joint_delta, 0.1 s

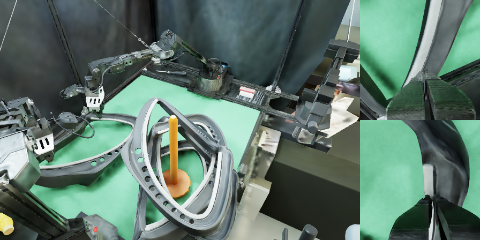R joints -31 47 -47 1 78 23, 295 47 82, 10 16 -98, 60 -80 -7, 0. L joints 58 -9 30 1 68 83, 251 319 126, 1 0 -100, -90 44 -1, 0. Camera -335 523 723, 34 -65 -68, -89 -47 1

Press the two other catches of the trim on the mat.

R501507498502502498501 L514517511498481506500
